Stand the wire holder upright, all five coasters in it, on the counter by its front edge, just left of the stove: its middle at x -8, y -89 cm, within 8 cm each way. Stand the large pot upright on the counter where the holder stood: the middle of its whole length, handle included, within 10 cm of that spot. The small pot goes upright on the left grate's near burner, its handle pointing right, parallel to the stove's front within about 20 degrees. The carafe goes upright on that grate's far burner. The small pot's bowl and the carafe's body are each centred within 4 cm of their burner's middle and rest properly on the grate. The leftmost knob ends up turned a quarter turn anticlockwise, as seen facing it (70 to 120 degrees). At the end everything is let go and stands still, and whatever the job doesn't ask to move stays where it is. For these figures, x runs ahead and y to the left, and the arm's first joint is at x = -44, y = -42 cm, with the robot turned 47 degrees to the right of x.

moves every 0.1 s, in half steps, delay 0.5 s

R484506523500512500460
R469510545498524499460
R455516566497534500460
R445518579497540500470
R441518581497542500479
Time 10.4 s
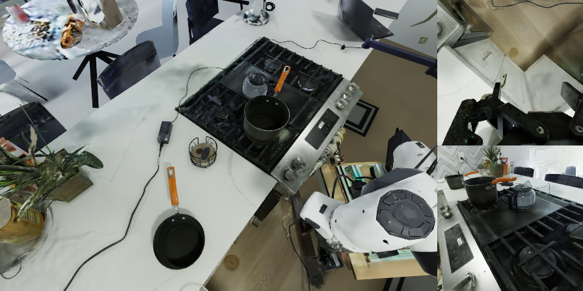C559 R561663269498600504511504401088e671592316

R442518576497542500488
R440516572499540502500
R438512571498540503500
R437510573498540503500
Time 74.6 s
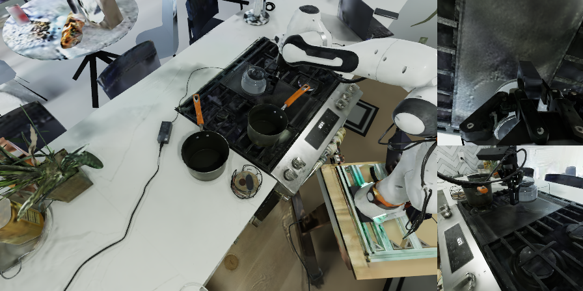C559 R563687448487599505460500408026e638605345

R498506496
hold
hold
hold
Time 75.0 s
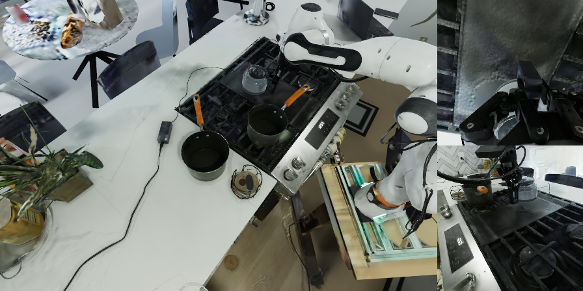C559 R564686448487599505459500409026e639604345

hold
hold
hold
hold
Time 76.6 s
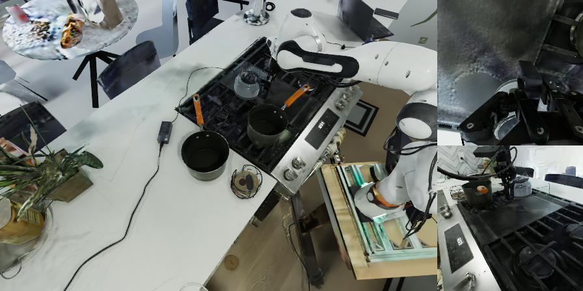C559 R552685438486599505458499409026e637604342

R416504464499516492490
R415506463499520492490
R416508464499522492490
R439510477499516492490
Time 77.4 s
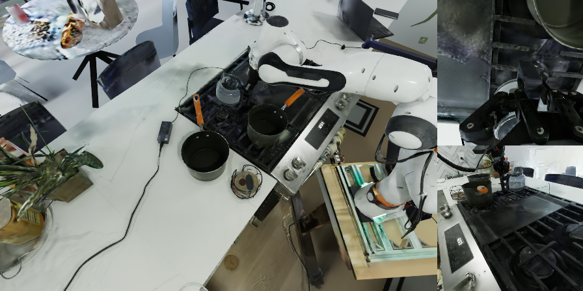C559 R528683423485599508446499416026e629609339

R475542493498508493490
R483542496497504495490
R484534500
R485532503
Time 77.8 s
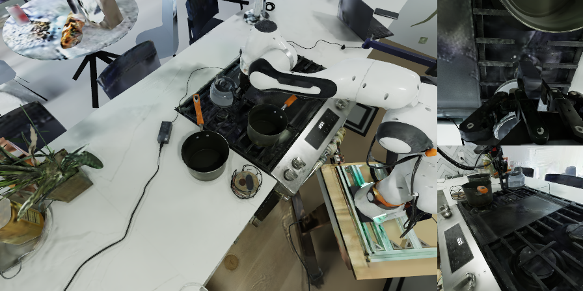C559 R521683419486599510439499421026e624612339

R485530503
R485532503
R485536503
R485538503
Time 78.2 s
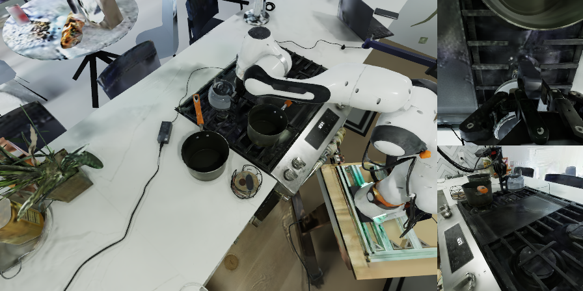C559 R519687417489599510436500423026e622614338

R486534504
R488528503
R488524503497500500531
R489520501497500500531
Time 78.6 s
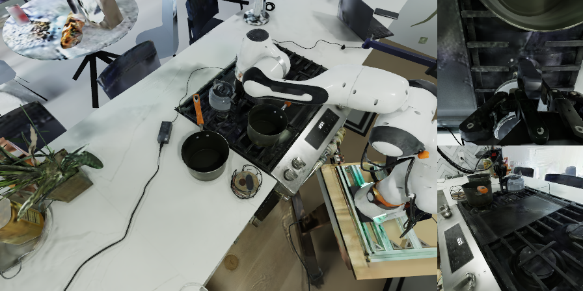C559 R519689417489599510436501423026e621615338

R489520501497500500531
R492522501497500500524
R492520501497500500515
R495516503497500500506
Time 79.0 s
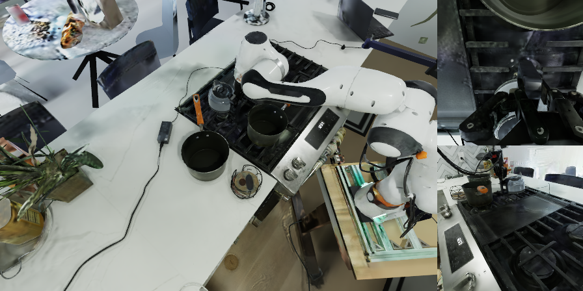C559 R518691417490599510436501423026e620616338

R496508505
R498500503
R499494502
R500494497
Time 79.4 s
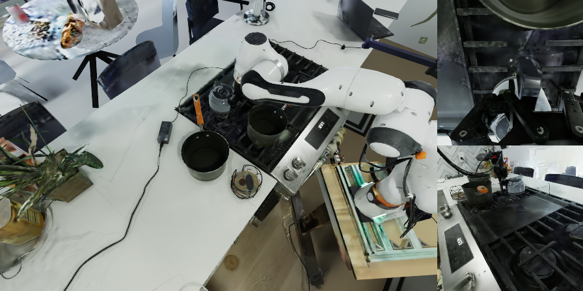C559 R517692417489599510436501423051e620616338

R502496497
R502500497
R505500497
R505500497
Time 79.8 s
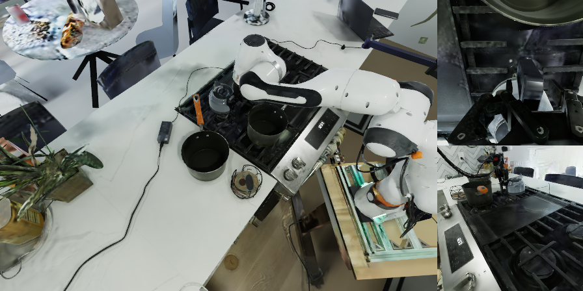C559 R517694418489599509435500424058e619617339

R505500497
R505500497
R505500497
R505500497
R504500498
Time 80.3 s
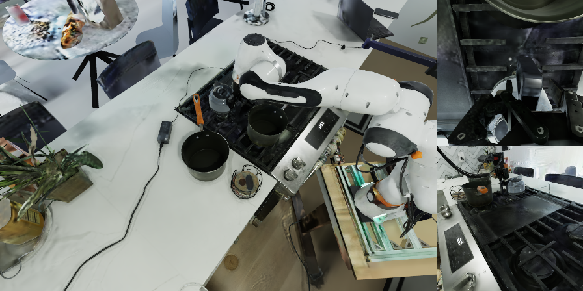C559 R516694418489599509436500424058e619617339

hold
hold
hold
R504470495
R508440493
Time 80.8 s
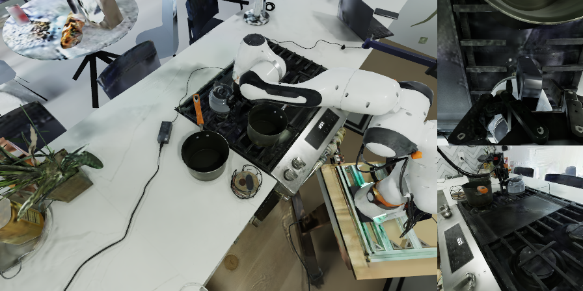C559 R516694418489599509436500423058e619617339

R514416486
R523404480
R540418463504502501486
R557440448506502499486
R569466430507504498489
R576486415506504499500
R577496413506504502500
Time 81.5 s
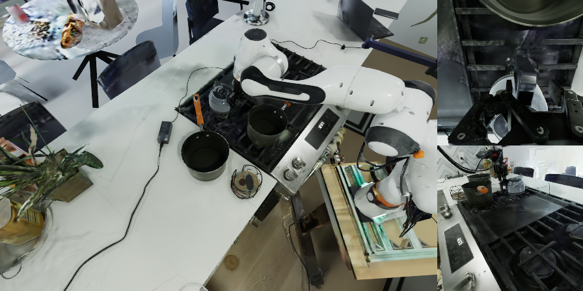C559 R517688416488599507436498423058e621616339

R578502411506504505500
R580504413506504505500
R580504413505504507500
R577504413505504507500
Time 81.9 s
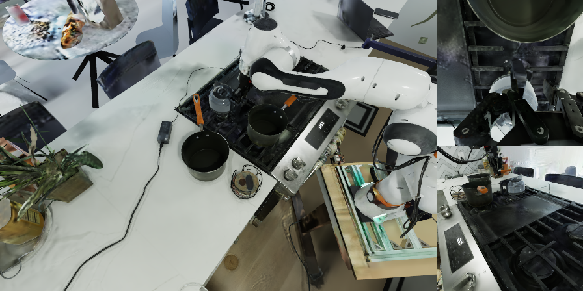C559 R522678410488599508437499422043e628609336

R575504412505504509500
R572504409505504509500
R571504408505502509500
R569502410507502511500
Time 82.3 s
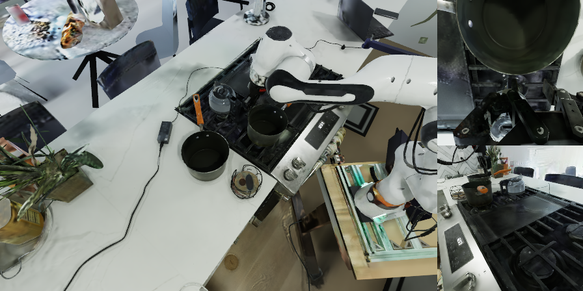C559 R531677399489599510437501422043e641600332

R568502411506502512500
R567504413506502512500
R567504413506502512500
R566508414507502513500
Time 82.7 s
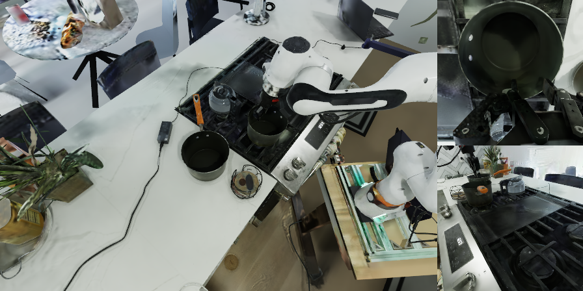C559 R541677387489599511436501423043e657595331

R563510417507502513500
R564518420507502513500
R563524425507504513500
R562534429507504513500
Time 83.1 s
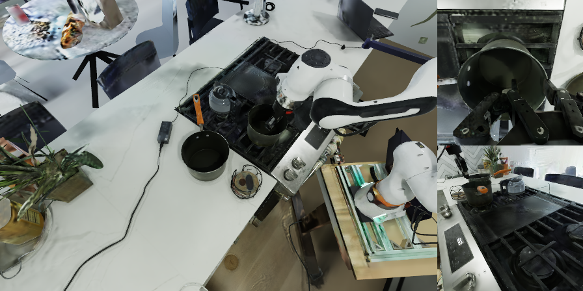C559 R550677375488599512437502423043e672593332

R560540431506504512500
R558546434507502511500
R557548435507502511500
R538536456505502509500
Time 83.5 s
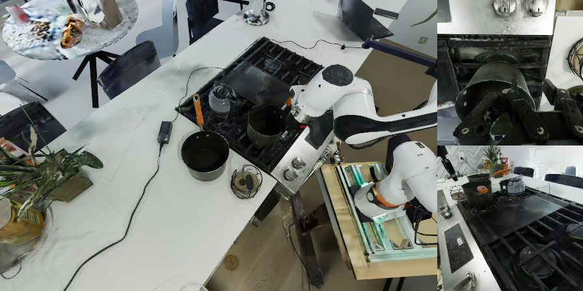C559 R559678362486598513437501422043e685593332

R534532461504504511500
R528528468504504511500
R526528470504504511500
R519522477504502511500
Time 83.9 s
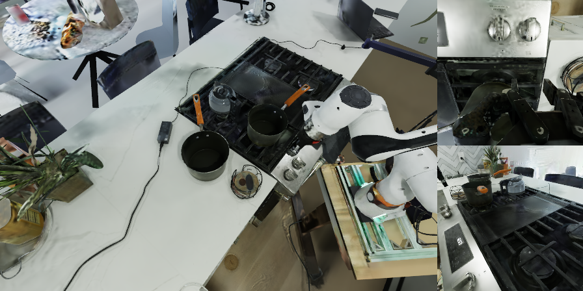C559 R568683351485598515437502423043e695595332

R516520480505502509500
R514516483505502509500
R511514486504502508500
R508512486503502510500
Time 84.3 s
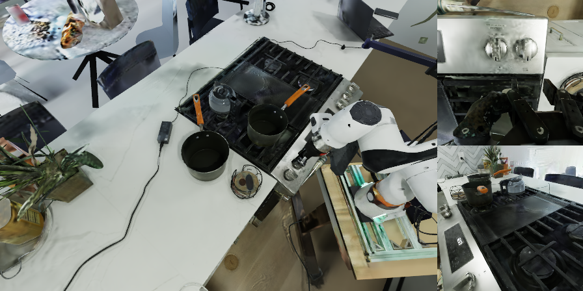C559 R574688344484598515437502423043e701597331

R506512489503504510500
R506512489503504510500
R506512487504504508500
R504510488504502508500
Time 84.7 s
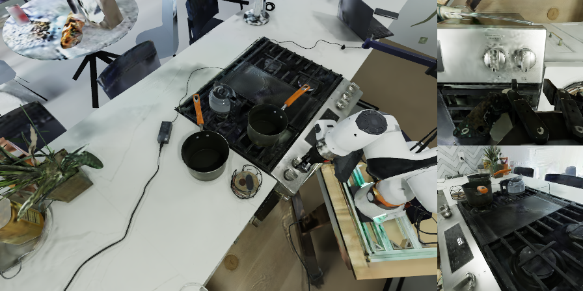C559 R577691341484597515437502423043e703597331

R501506493503502510500
R498504496503502510500
R496502499503502510500
R494500501503502510500
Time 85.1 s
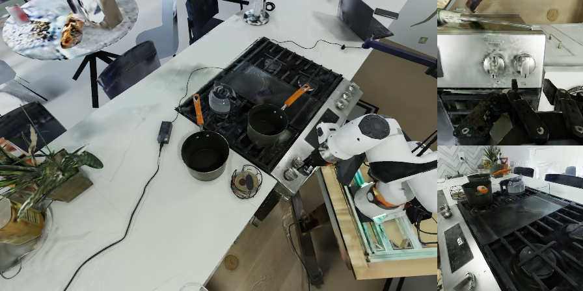C559 R579693339484597515437502423043e705598331

R494500501504502508500
R494500501504502508500
R497502500502502507500
hold
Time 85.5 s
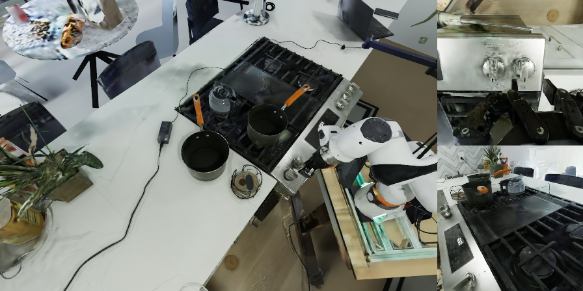C559 R580694337484597516437502423043e706599331

hold
hold
hold
hold
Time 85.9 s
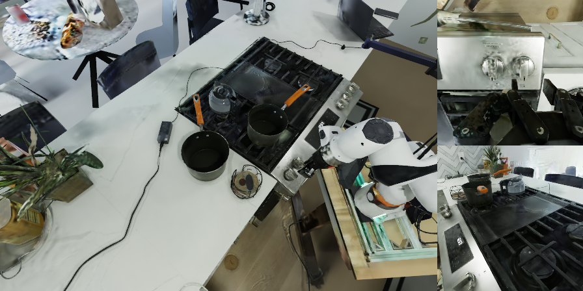C559 R579694338482597517436501423043e707599331

hold
hold
R492526504
R485550506
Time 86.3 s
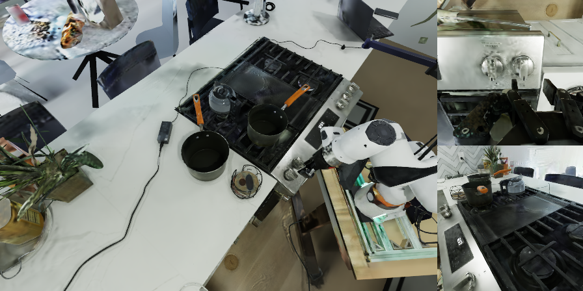C559 R579694337480596517436500423043e708599331

R481570511
R482578513
R483568515
R483558515
R484548513
R487540513
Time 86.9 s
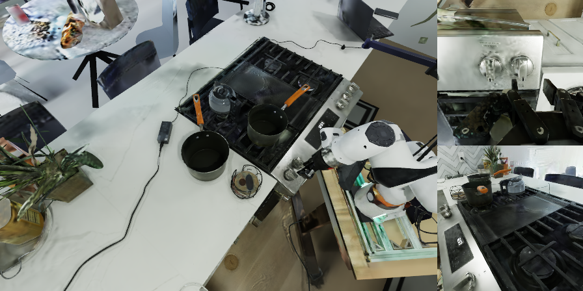C559 R579696337479596517436499423043e707599331

R488530511
R491526511
R491524511
R491526511
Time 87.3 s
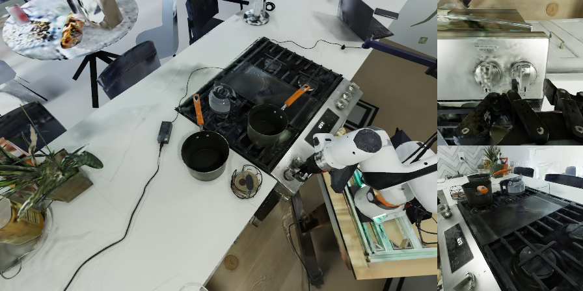C559 R577705338479596517436499423043e700596330

R494522511
R494522511
R491522511
R493518509501502498460
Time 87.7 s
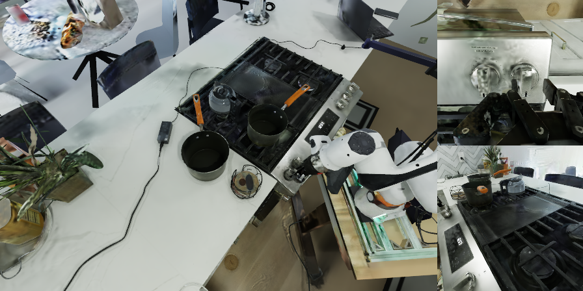C559 R576709339479596517436500423043e696595329

R494516511501502498460
R495512509501502498460
R495510509501502498468
R497508508501502498477
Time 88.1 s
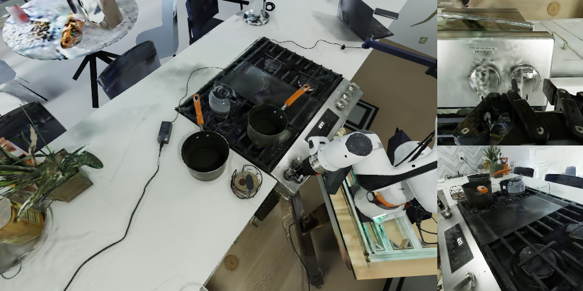C559 R576711339479596517436500423043e694595329

R493506502500500500484
R493506502500500500484
R493506502500500500484
R493506502
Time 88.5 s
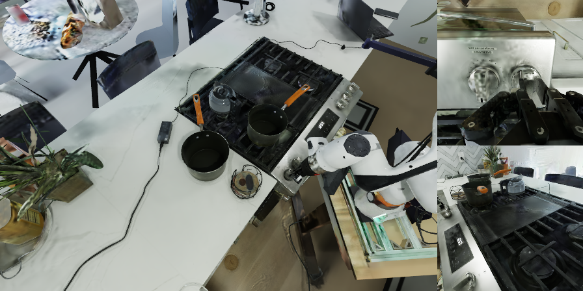C559 R575713340480596517436500423019e692594329

R493506502
R493506502
R493506502
R493506502509454492490
R493506502518410484490
R493506502526370477490
R493506502530354472490
R493506502531346471490
R493506502534342471490
R493506502535340469490
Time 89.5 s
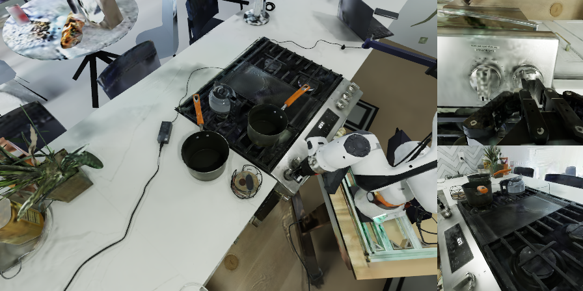C559 R575713340479596518443503418016e693594329

R494506501535340469490
R494506501524386476490
R494506501515430484490
R494506501509466489528
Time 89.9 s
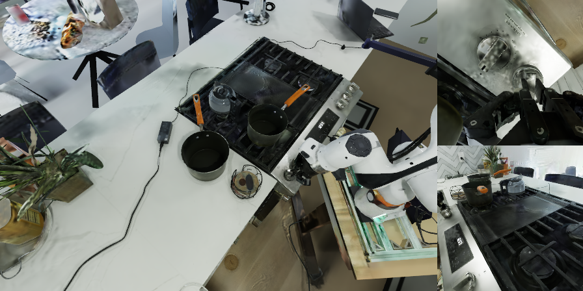C559 R575713340478596517511520403016e694595334

R494506501505482491528
R494506501503490492528
R495506503502492494520
R494502508504496495511
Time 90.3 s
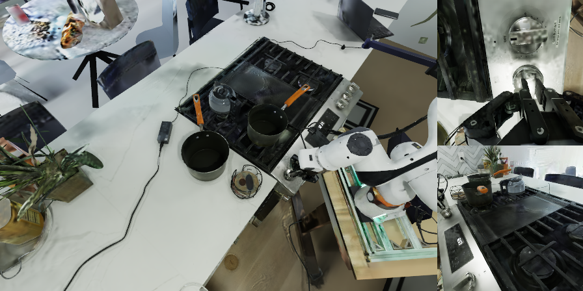C559 R575713340477596516571528436016e694596339

R495500509
R497498508e494500508
R499498504e498502509
hold
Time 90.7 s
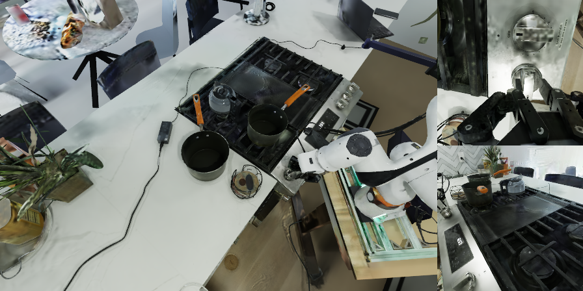C559 R575713340478596516578527444037e694596340

hold
R502498497
R502498497
R502498497
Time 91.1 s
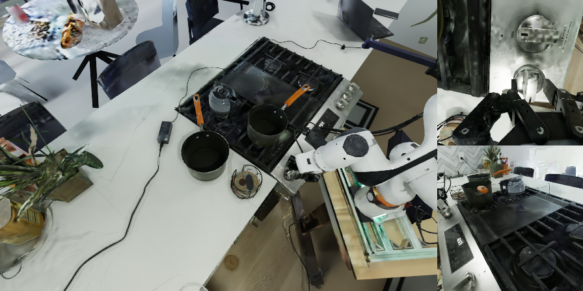C559 R574714341479596517580527446044e692596340

R502498497
R502498497
R502498497
R502498497
R502498497
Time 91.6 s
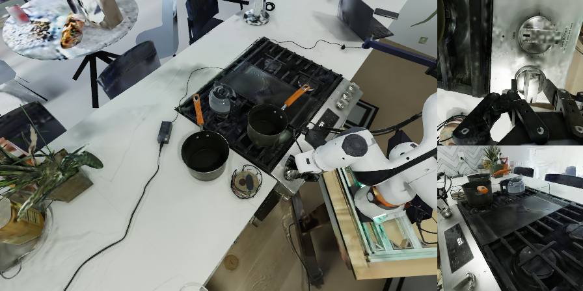C559 R574714341480596517580527446044e691596341

hold
hold
hold
hold
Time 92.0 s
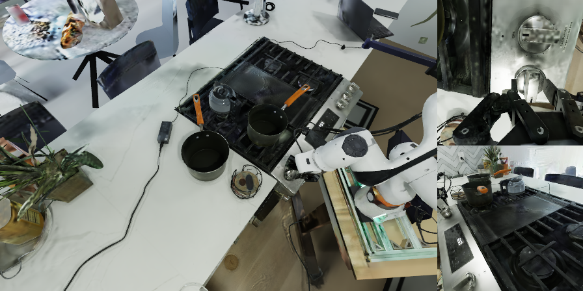C559 R574714341480596518579527445044e691596341

R503502500
hold
hold
R507472495
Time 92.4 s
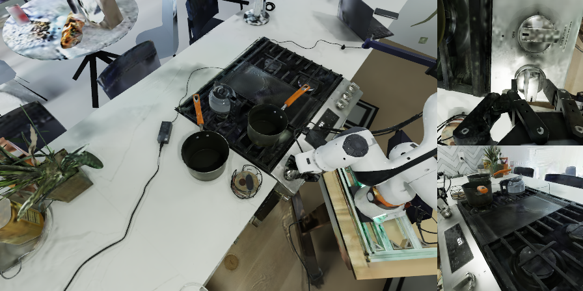C559 R574713341479596517579527445044e692596341

R512444492
R517418485
R516400480
R516396477
R517398475494500501500
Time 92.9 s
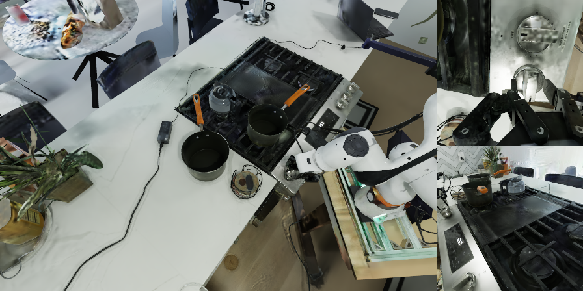C559 R575713340480596517579527445044e693596341

R512430479493498499500
R507458482494496498500
R503482487495496496500
R499494489497496495500
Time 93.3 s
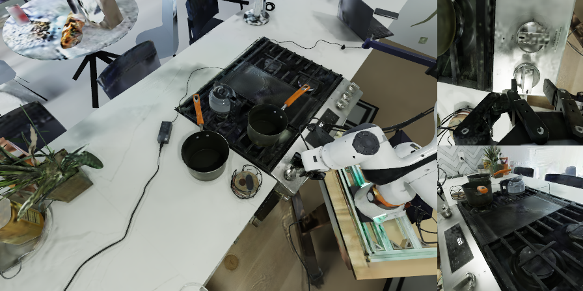C559 R577706340480596519579528445044e699598343

R497498488497496495500
R496498489495496496500
R493498492498496496500
R494498498
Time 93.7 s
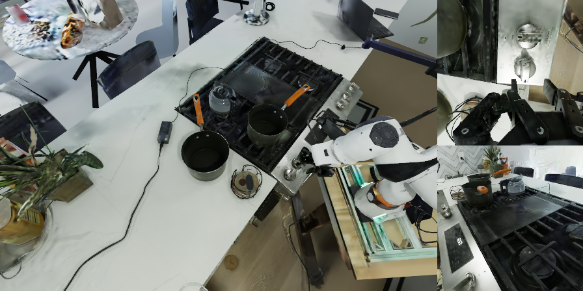C559 R579693338478596519577529444044e708603347

R494500501
R496502502
R496502502
hold
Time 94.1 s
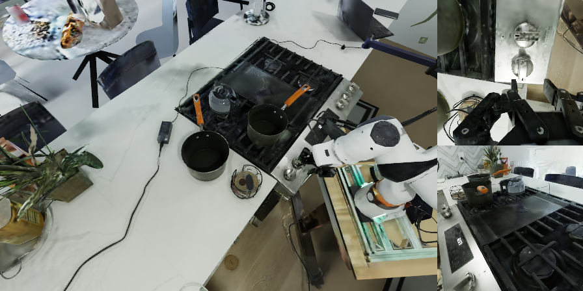C559 R580693337479596517578527444044e709603347

hold
hold
hold
hold
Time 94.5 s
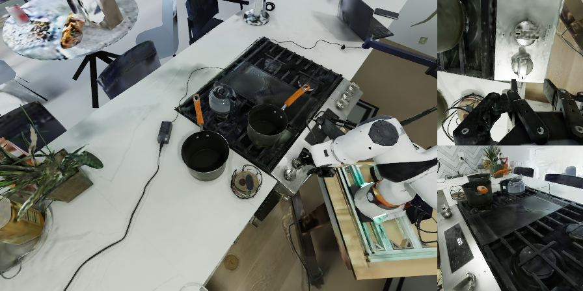C559 R579693337480596517579526445044e708603346

hold
hold
hold
hold
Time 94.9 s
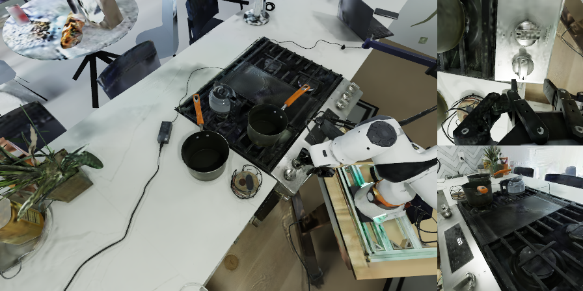C559 R579693337480596517579526445044e707602346

hold
hold
hold
hold
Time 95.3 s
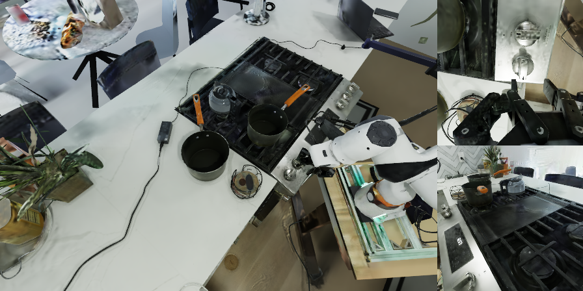C559 R579693337480596517579526445044e707602346

hold
hold
hold
hold
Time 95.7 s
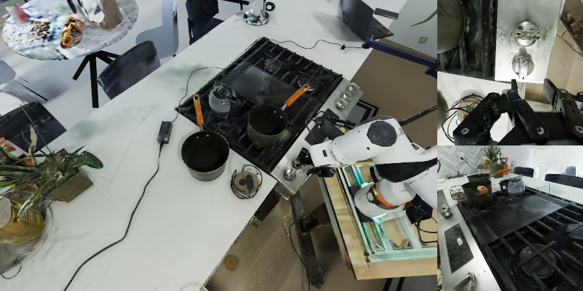C559 R579693337480596517579526445044e707602346

done
